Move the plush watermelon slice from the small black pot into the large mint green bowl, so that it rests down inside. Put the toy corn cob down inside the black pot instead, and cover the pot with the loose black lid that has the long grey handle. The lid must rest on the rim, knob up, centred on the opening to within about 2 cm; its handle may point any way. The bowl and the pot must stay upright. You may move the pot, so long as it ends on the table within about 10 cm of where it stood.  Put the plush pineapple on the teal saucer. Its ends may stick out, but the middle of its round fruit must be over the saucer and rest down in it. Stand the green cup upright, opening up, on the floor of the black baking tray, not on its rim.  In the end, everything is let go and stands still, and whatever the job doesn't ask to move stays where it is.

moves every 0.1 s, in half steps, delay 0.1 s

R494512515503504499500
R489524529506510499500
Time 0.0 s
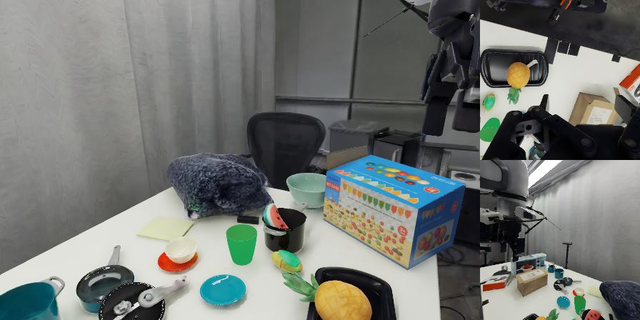C518 R555522327485596477473473407088e669450284

R481558552511516498500
R477588569515522496500
R476622576517524493500
R478646574517524493500
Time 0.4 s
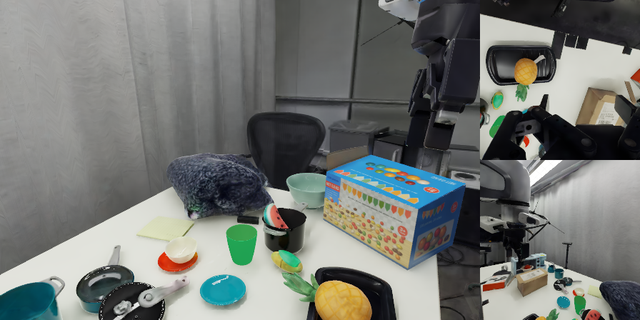C518 R552530334483597482467477408088e666449285

R479658568517522493500
R481664562517522493500
R483664559517520493500
R482664558516520491500
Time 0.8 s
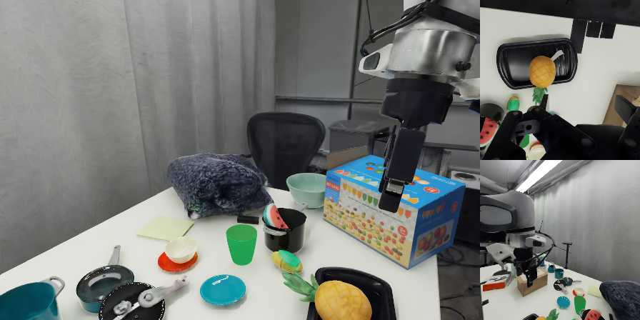C518 R549552343483598491457485411088e654445289

R482662558517522493500
R479662561517524493500
R480646557516524494500
R479630551515522493500
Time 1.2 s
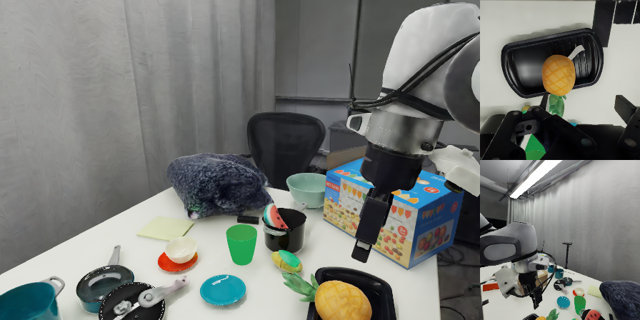C518 R547576351485599501447493415088e636443298

R483594539511518495500
R481564531509514497500
R481532524506510499500
R483512517504506501500
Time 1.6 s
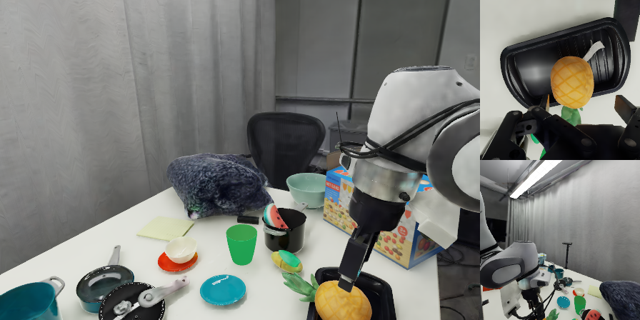C518 R546591355488599508441499419088e621445306

R486500513
R489496512
R490496510
R492496509
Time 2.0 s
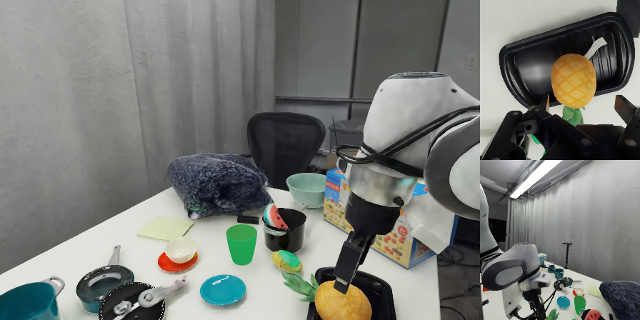C518 R545592356488599509440500420088e619445307

R493498507
R497500505
hold
hold
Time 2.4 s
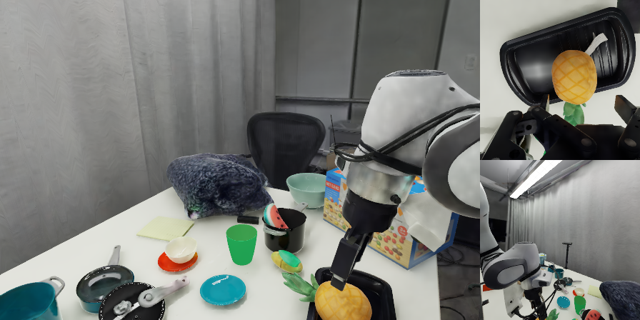C518 R544591357488599510439500421088e619445307

hold
hold
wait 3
R500520500500502500500
R499540502500506500500
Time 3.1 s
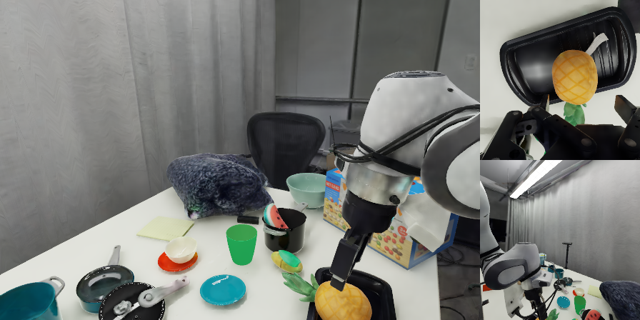C518 R544592357488599510439500421088e618446308

R502560501498506499500
R503574502
R502574504
R498570506
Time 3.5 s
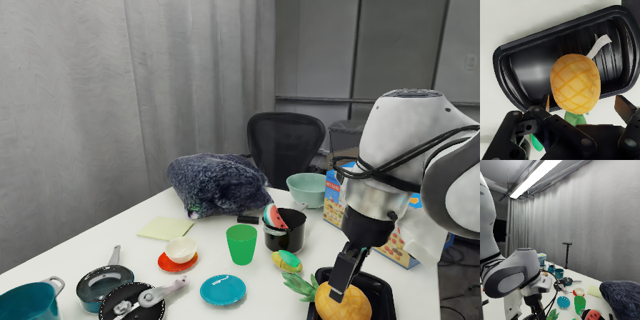C518 R544599357488599510437500422088e612448311

R498562506
R497554508
R499546509
R500540507
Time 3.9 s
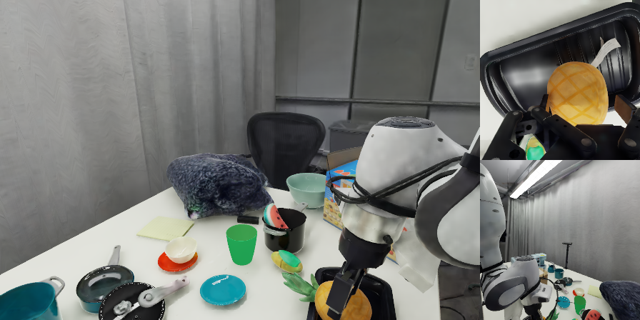C518 R544607356488599509437500422088e605452316

R502526508
R502514508
R502504508503502499460
R502500508503502499460
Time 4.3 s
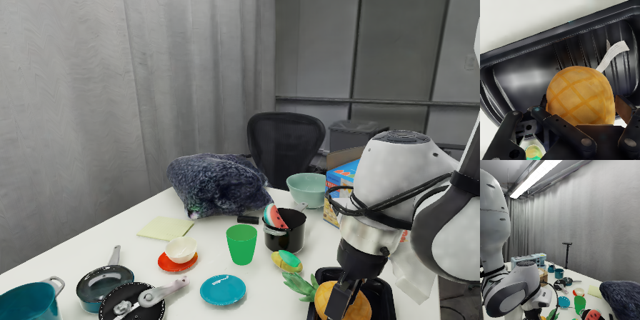C518 R544612356488599509437500422087e600455319

R503498507503500499460
R503498502501500498460
R508480498500500500460
R512458496500500500460
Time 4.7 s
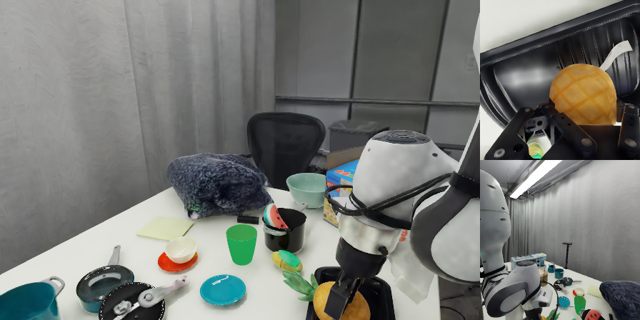C518 R543612357488599510437500423071e600455318

R511434495497506498460
R511412495492512497490
R479400505487522498490
R444396515481530499490
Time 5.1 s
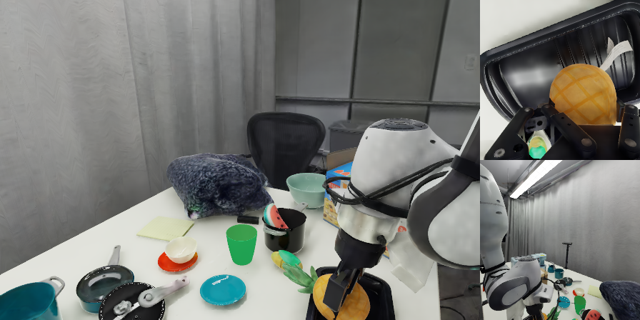C518 R543606358489599509434500425071e604452316

R399410527477532498490
R364430535475534497490
R342452541473534496490
R332472546472536498490
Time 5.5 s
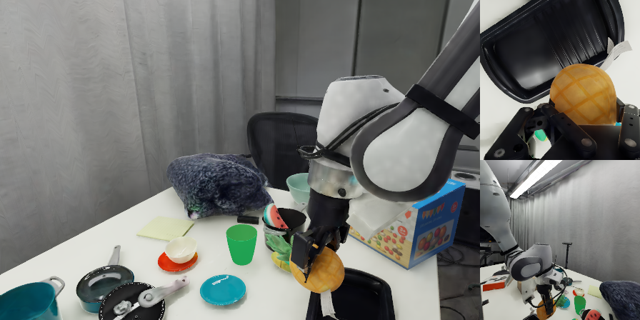C518 R530592363490599502423494437071e607451314

R323488548471538497490
R318498549469538496490
R327522543468538497490
R335542539468538497490
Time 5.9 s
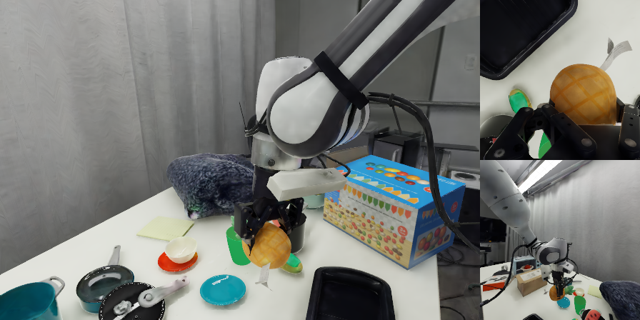C518 R507587372491599493412489454071e596458321

R367570527468536497490
R393590518470534498490
R424580508476526500490
R447562502480518501490
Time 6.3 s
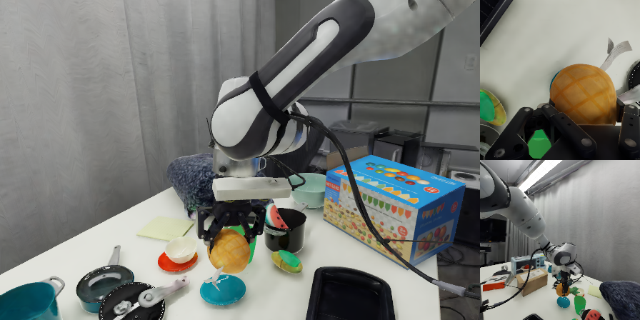C518 R490597377491598484405486472071e583473329

R465528495484510501490
R475502490489506502490
R480486486489502502490
R484480484491502503490
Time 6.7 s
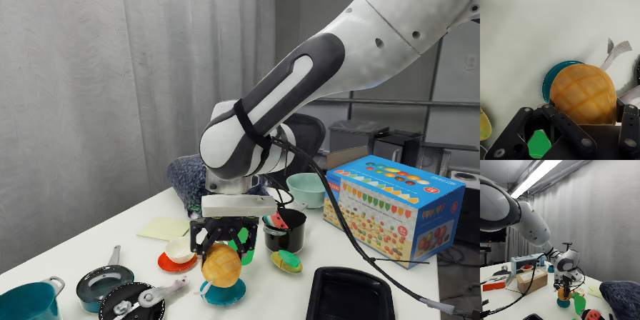C518 R487605379490598482403486478071e578481333

R487482484491502503490
R490486483491502503490
R491488484492500502490
R495492489493500503490
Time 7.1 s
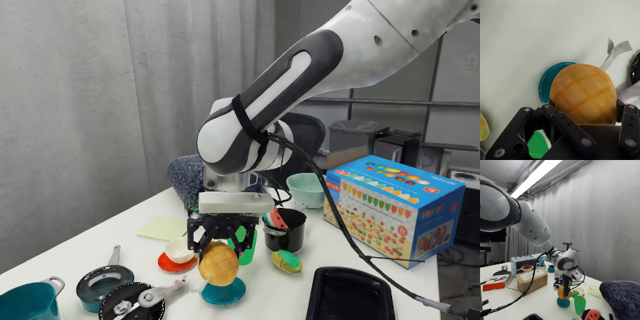C518 R485604378490597479403485479071e578481333

R498494496
hold
hold
hold
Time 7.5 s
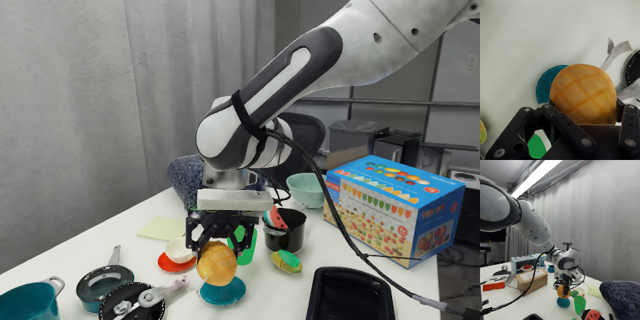C518 R485603377489597477403484481071e579481333

hold
hold
hold
hold
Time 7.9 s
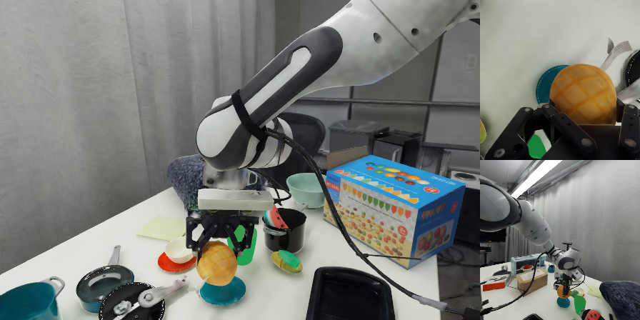C518 R485603377489597477403484480071e579481333

hold
R499514504
R496528512
R497540515
R494548515
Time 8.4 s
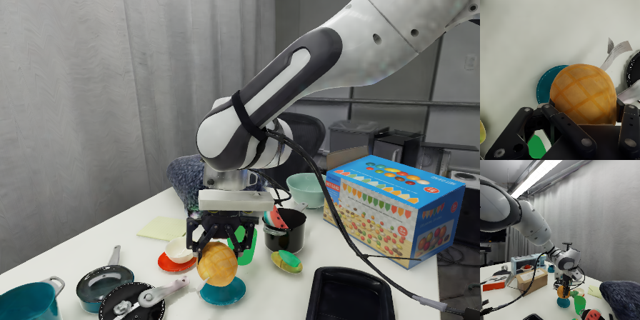C518 R485604377489597477403484479071e579481334

R491550516
R488546514
R485534514
R485522511
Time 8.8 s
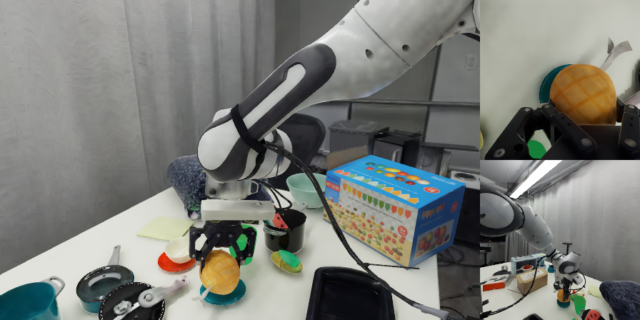C518 R486609378490596475403485479071e577484335

R485512511503500502518
R485508511503500502517
R488508511503500502517
R489508509503500502511
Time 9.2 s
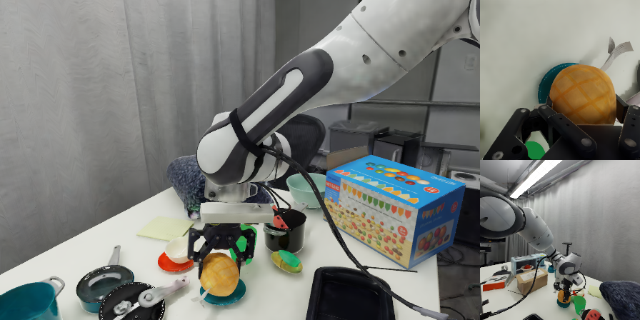C518 R485610378490596476403484479082e577486335

R495490504
R502472501
R507446497
R515424493
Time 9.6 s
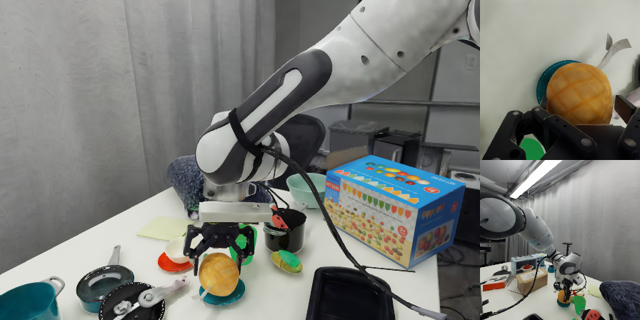C518 R484610379489597476404484479088e577486335

R519420494503488499500
R529428493504476498500
R538436502509456497500
R544444514515440496500
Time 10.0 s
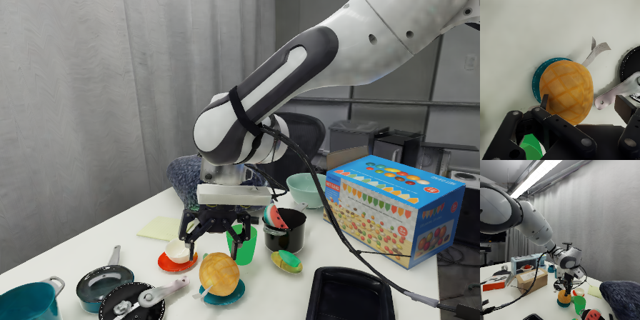C518 R482600380488597477406481472088e579482334

R550450530517428497500
R551452543517420497500
R552458558517416497500
R551464570518416498500
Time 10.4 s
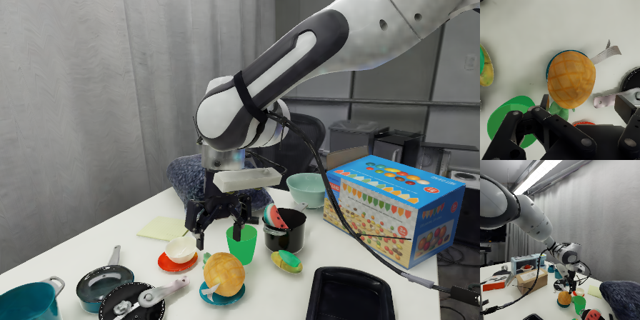C518 R486595384493598482419484444088e580479334

R551474577518416498500
R552482580517414500500
R548494572516416499500
R542502566516416499500
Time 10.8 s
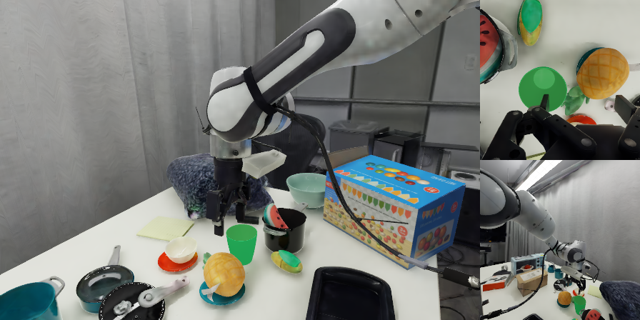C518 R493591397498600490455491411088e583479337

R531510550516426499500
R519516540514436500500
R510518524512452501500
R507516515510466500500
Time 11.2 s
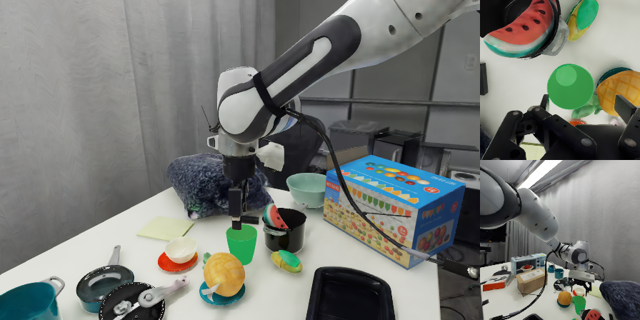C518 R498592405500600496490496401088e585479340

R507510507507480500500
R505504503506488499500
R506500502506494499500
R507500500506496499500
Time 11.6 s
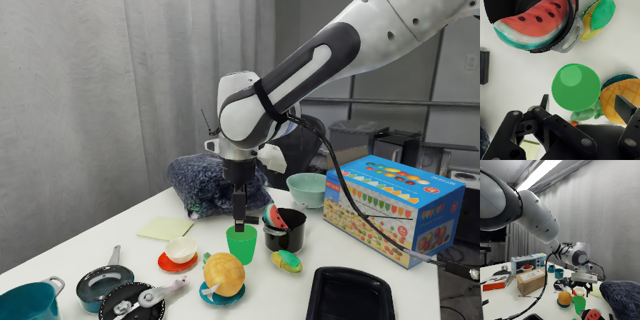C518 R497594406500600498500498400088e585480341

R507500500506496499500
R509500501
R508500498
R508498498
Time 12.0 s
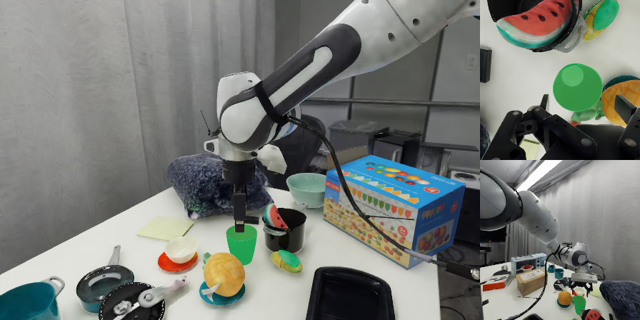C518 R497595407500600500502500400088e585480341

R507494497
R507492497
R505492496
R502492497
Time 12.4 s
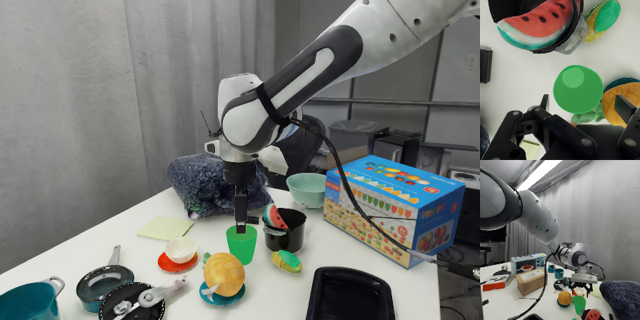C518 R498595407501600501503500400088e585480341

R501496498
hold
hold
hold
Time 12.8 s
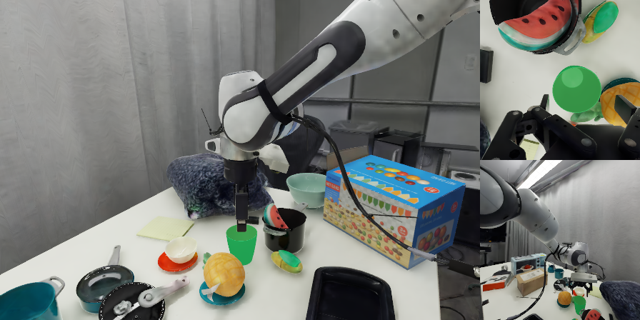C518 R498594406501600501502501400088e585479340

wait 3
R497518505500488500500
R494536508500474500500
R492550512499468502500
R489560512499470502500
R489562512499478502500
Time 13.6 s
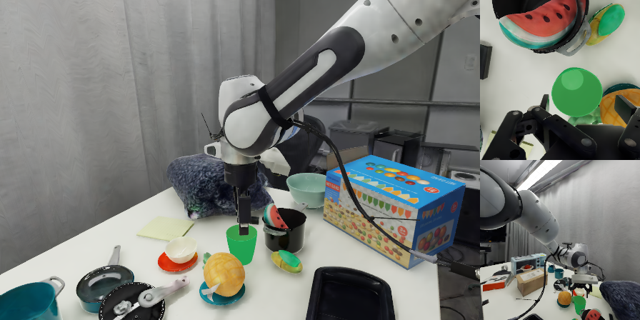C518 R499597406501600501511501401088e585480341

R486560513499486502500
R485552511499490502500
R484546513499492502500
R484532513499494502500
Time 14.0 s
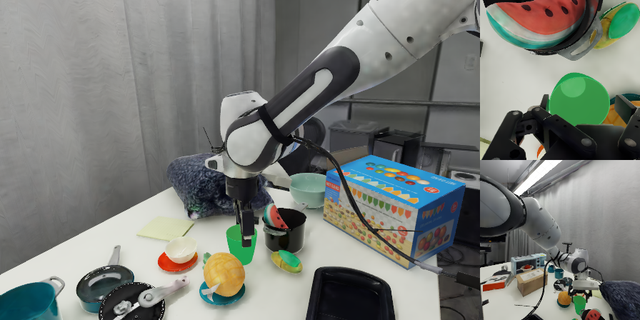C518 R500605406501600500516500401088e584484343

R484520513501494503500
R484512513501494503460
R485508514501494503460
R492508509500494500460
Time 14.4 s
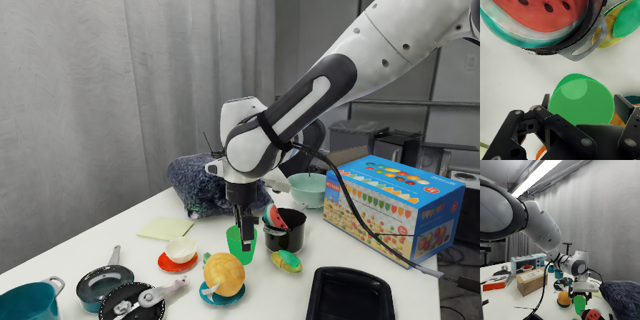C518 R499607406501600500516500401081e583485343

R497508505500494500460
R498510503500496500460
R498508503500496500460
R498508503
